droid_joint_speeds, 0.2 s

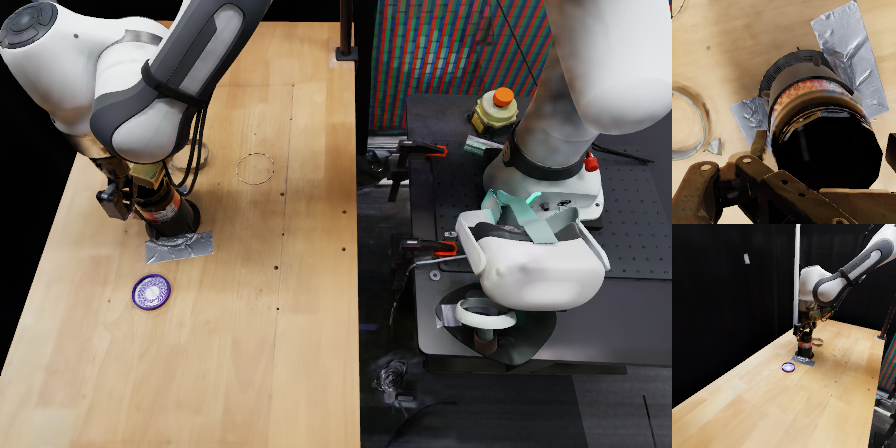R joints -5 37 16 -96 -13 132 27, 671 113 101, 0 1 -100, 19 98 1, 87. Camera 320 480 745, 3 -46 -89, -100 -7 0

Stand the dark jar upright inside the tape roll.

[-0.01, 0.00, 0.01, 0.00, 0.00, -0.01, 0.00, 0.00]
